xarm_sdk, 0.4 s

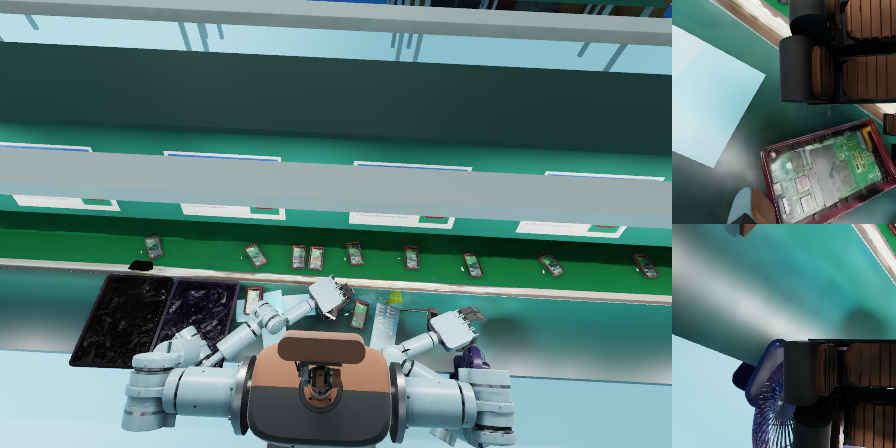R 276 -418 130, -2 -3 -100, -3 100 -3, 145, tips -79 -43 124, -126 -204 92, -101 -217 86, -14 -82 62, 5 -92 52. L 393 -14 21, 6 25 -97, 87 -48 -7, 107, tips -72 59 116, -104 184 107, -75 188 107, -12 82 61, 8 92 53. Camera -143 -18 1338, 57 0 -82, 4 -100 3
right.set_servo_cartesian([276.0, -418.0, 130.3, -178.4, -1.4, -178.1])
right.set_gripper_position(848)
right.move_thumb(-78.6, -42.7, 123.6)
right.move_index(-125.5, -204.1, 91.7)
right.move_middle(-100.7, -217.2, 86.0)
right.move_ring(-14.2, -81.7, 61.7)
right.move_little(5.5, -91.7, 52.5)
left.set_servo_cartesian([392.5, -14.1, 20.9, -175.9, -14.4, 60.1])
left.set_gripper_position(617)
left.move_thumb(-72.0, 58.6, 115.9)
left.move_index(-103.8, 184.5, 106.7)
left.move_middle(-75.3, 188.5, 107.1)
left.move_ring(-12.1, 82.5, 61.1)
left.move_little(8.3, 91.8, 53.1)

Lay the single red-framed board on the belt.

right.move_index(-125.6, -204.2, 91.5)
right.move_little(5.5, -91.8, 52.8)
left.set_servo_cartesian([392.1, -13.7, 37.9, -175.9, -14.5, 60.0])
left.set_gripper_position(570)
left.move_thumb(-72.2, 58.7, 115.9)
left.move_ring(-12.1, 82.4, 61.0)
left.move_little(8.3, 91.7, 52.9)
